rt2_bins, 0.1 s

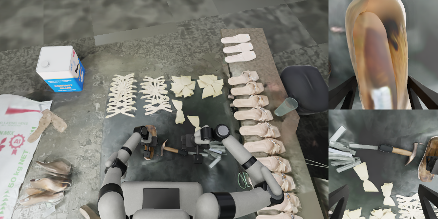R 354 -168 358, -1 2 -100, 1 100 2, 89. L 445 81 49, -1 1 -100, 12 99 1, 64. Camera 80 7 1387, 43 -2 -90, 0 -100 2

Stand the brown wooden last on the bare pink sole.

0 128 128 128 128 128 128 3 128 129 128 128 128 128 190
